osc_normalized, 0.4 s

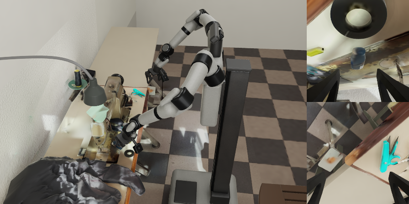R 352 -320 98, 25 -9 -96, 69 71 11, 89. L 440 271 51, 43 -29 -86, 54 84 -2, 51. Camera 79 1577 1237, 12 -82 -56, -99 -14 0

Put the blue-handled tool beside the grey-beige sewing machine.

[-0.031, 0.002, 0.011, 0.000, 0.000, 0.000, -0.99, 0.019, -0.024, -0.007, 0.001, -0.006, -0.011, -0.15]
